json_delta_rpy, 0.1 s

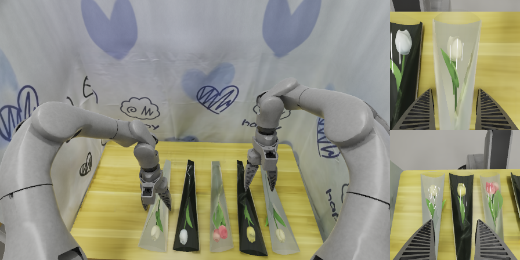R 432 -227 169, -29 -3 -96, 0 100 -3, 86. L 408 170 32, -13 -2 -99, -1 100 -2, 92. Camera -51 -7 937, 71 3 -70, 4 -100 -1

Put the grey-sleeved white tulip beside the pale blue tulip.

{"right": {"grip": 0.73}, "left": {"position": {"x": 0.2, "y": -0.2, "z": 23.7}}}
